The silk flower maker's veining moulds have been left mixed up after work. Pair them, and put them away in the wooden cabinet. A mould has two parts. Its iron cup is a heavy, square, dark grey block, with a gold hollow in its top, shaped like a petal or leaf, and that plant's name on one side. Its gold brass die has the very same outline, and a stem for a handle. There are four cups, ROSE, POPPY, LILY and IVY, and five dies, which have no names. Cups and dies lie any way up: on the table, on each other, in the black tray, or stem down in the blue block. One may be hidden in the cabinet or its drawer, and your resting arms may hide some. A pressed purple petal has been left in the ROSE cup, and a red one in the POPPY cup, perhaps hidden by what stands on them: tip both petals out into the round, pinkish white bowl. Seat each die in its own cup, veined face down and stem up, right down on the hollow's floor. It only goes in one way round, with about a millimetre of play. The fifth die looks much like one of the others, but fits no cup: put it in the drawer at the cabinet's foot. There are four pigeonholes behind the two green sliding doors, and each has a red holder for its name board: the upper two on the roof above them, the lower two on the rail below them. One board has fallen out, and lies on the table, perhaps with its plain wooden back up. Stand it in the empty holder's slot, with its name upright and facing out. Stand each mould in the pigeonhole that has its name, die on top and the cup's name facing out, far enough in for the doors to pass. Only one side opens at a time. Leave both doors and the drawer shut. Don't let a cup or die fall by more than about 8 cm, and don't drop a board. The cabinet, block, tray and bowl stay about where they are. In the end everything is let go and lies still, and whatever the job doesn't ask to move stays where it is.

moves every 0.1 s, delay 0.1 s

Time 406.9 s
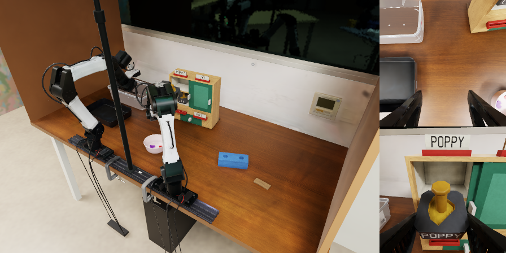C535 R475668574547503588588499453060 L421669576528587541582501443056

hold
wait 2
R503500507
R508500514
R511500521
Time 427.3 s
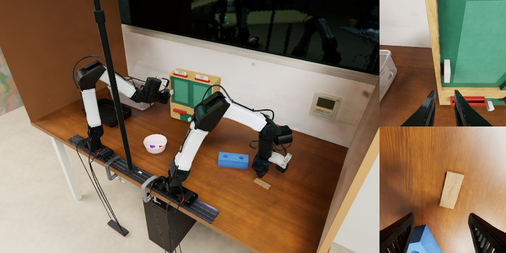C535 R577709463509599505448509415070 L467680588544537582588500453024

R503510490496514507500
R502511491496513507500
R501511492496512506500
R500508493497508503500
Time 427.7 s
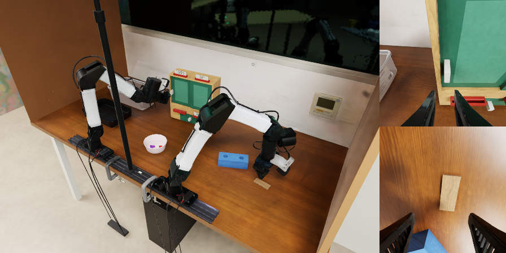C535 R578711462503600503439504421070 L467680588544537582588500453024

R501506493497506502500
R500505493497504501500
R500505493497503501500
R499506493497503502500
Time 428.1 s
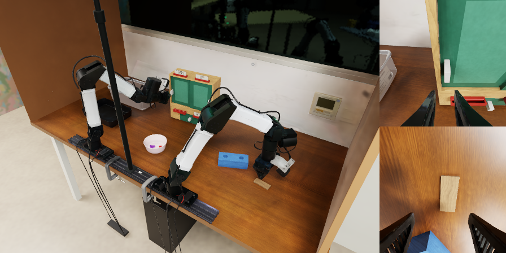C535 R578711462502600502436503423070 L467680588544537582588500453024

R498506493497502502500
R499505494
R499503496
R500501497
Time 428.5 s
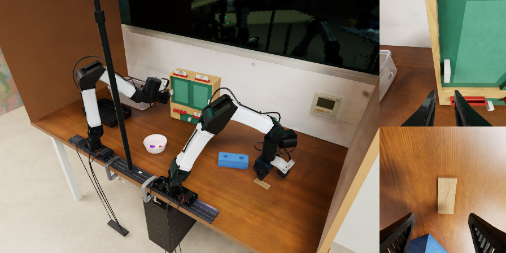C535 R578712461501600500434501424070 L467680588544537582588500453024

R499501499
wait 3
R498509499501501500500
R497517498501502500500
R494518497
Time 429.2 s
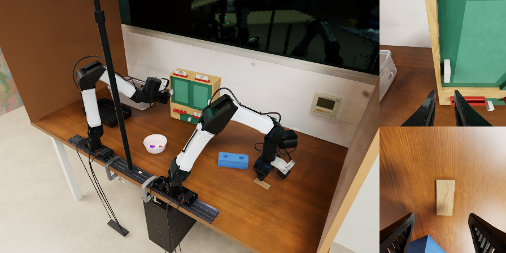C535 R579713460502600500434501425070 L467680588544537582588500453024

R489522498500502503500
R490522500500501503500
R490521500500501503500
R490517500500500503500
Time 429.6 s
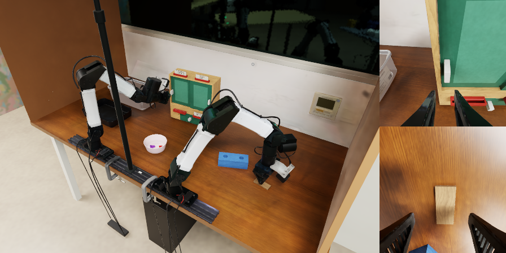C535 R579717460503600500432502426070 L467680588544537582588500453024

R491515500
R492515500
R492516500
R491517500500500503500
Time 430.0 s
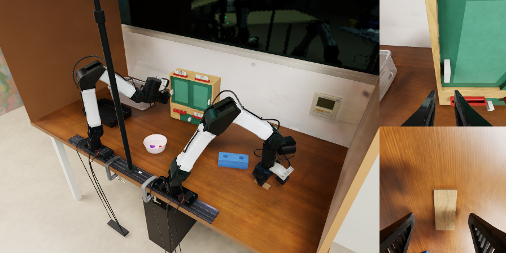C535 R579720460503600500432502426070 L467680588544537582588500453024

R491516500
R491513500
R491510500
R491508500
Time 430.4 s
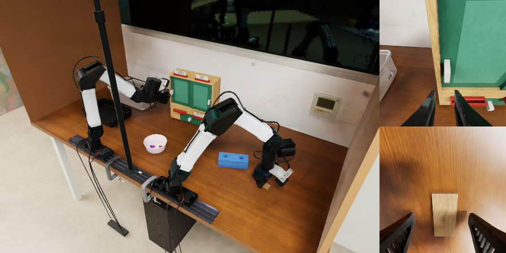C535 R579723460502600500432501427070 L467680588544537582588500453024

R492508500
R493505500
R497503501
R498501501
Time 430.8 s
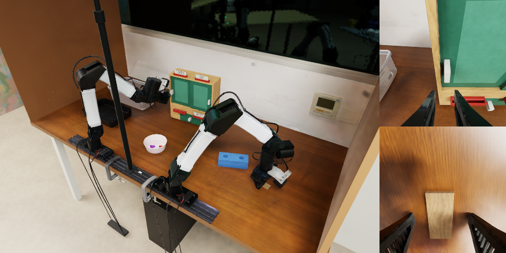C535 R577724460500600499432500427070 L467680588544537582588500453024

hold
hold
R499501501501499500460 L498493498500501500500
R499501501501499500460 L497487497501503500500
R499500502501500500460 L494477492501508500508
